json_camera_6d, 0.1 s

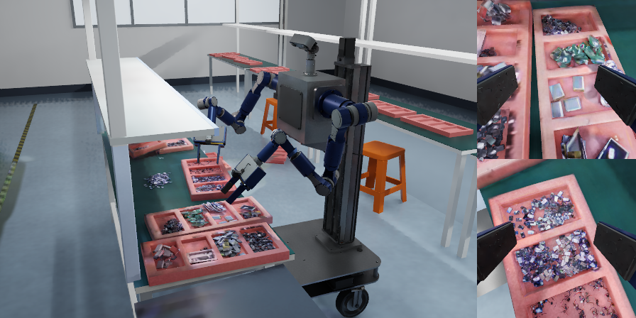R -148 9 2088, -7 97 -23, -99 -5 10, 86. L -43 142 1694, -67 74 9, -25 -34 91, 86. Camera 857, 0 -94 -34
{"right": {"position": [-0.148, 0.009, 2.088], "rotation": [-0.085, -0.234, -0.968, -0.994, -0.047, 0.098], "gripper": 0.086}, "left": {"position": [-0.043, 0.142, 1.694], "rotation": [-0.699, -0.587, -0.408, -0.245, -0.340, 0.908], "gripper": 0.086}}

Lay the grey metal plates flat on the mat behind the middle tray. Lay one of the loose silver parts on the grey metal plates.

{"right": {"position": [-0.139, 0.012, 2.083], "rotation": [-0.021, -0.222, -0.975, -1.000, -0.016, 0.025], "gripper": 0.086}, "left": {"position": [-0.050, 0.140, 1.700], "rotation": [-0.719, -0.568, -0.400, -0.244, -0.333, 0.911], "gripper": 0.086}}
